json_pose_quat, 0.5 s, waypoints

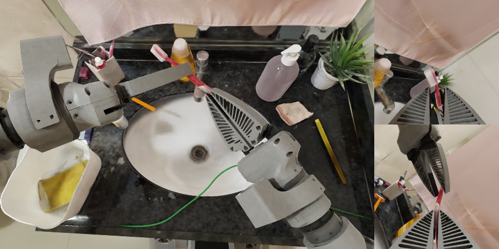R 509 18 197, 78 62 6, 33 -49 81, 4. L 537 80 232, 51 -83 -23, -40 -47 79, 24. Camera 332 44 550, 33 5 -94, 5 -100 -4
{"right": {"position": [0.509, 0.018, 0.197], "rotation": [0.100, 0.476, 0.495, 0.720], "gripper": 0.004}, "left": {"position": [0.537, 0.080, 0.232], "rotation": [0.516, 0.784, -0.029, 0.344], "gripper": 0.024}}

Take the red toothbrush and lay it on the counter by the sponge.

{"right": {"position": [0.495, -0.016, 0.186], "rotation": [0.101, 0.476, 0.497, 0.719], "gripper": 0.000}, "left": {"position": [0.521, 0.119, 0.237], "rotation": [0.515, 0.784, -0.030, 0.345], "gripper": 0.026}}
